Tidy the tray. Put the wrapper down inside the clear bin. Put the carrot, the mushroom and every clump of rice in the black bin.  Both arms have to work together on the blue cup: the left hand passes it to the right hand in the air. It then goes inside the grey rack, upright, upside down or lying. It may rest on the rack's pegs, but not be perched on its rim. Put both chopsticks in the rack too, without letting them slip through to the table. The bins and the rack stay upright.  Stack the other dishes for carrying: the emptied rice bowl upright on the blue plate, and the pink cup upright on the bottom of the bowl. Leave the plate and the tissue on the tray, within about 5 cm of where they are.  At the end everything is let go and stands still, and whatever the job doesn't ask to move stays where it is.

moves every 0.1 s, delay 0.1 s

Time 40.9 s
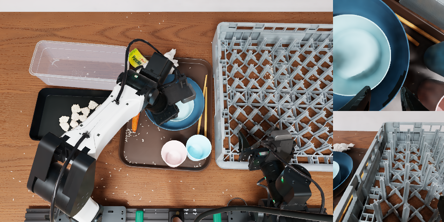C570 R561686300488530595599504511098 L503698315539592503538487409050

L498489463505505511540
L498488474506502508530
L497488477506501508517
L496489478505500508500
L496490477504501507500
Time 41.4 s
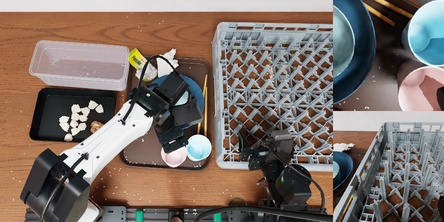C570 R561686300488530595599504511098 L503698300525597501530493405096

L497489482505500505500
L497489486505499504500
L497489491504498503500
L496489494504498502500
L497489495504498501500
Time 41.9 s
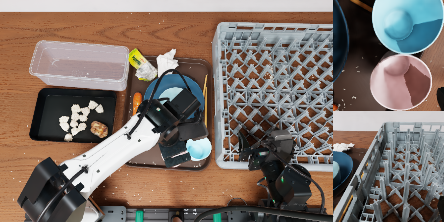C570 R561686300488530595599504511098 L503698293518598500527495404096

L497489494504499501500
L498489493504499501500
L498489493504499501500
L498489494504499501500
L497489498504498500500
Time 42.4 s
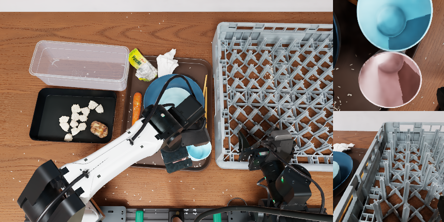C570 R561686300488530595599504511098 L504698289515599501525497403096

L497489501504497499500
L497489502504497499500
L497489502503498498500
L497489502503498498500
L497489502503498498500
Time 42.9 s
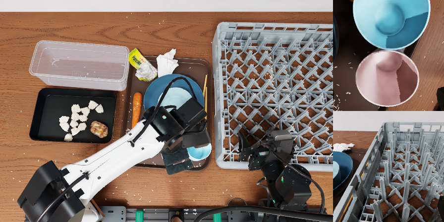C570 R561686300488530595599504511098 L503698289514599501526497403096

L497489502503498498500
L497489502503498498500
L497489502504498499500
L497489502504498499500
L497489502503498498500
L497489502503498498500
L497489502503498498500
L497489502503498498500
L497489502504498498500
L497489502504498498500
L497489502503498499500
L497489502503498499500
L499489503503498498500
L499488503504498498500
L499489503504498498500
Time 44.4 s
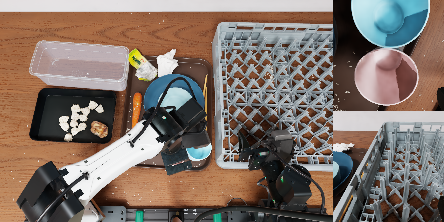C570 R561686300488530595599504511098 L503698289514599501526497404096

L499489503503498498500
L498489503503498498500
L498488503503498498500
L498489503504498498500
L499496502504498498500
L499503499503498498500
L500512498503498498500
L501516499503498498500
L500515500503498499500
L500512501503498499500
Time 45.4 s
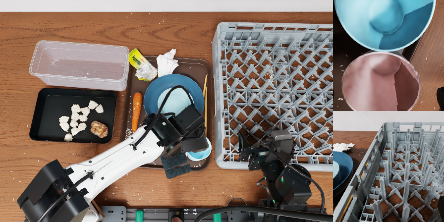C570 R561686300488530595599504511098 L503705287515599501526497403096

L500511502503498499500
L500510503
L500508503
L500504503
L500503503
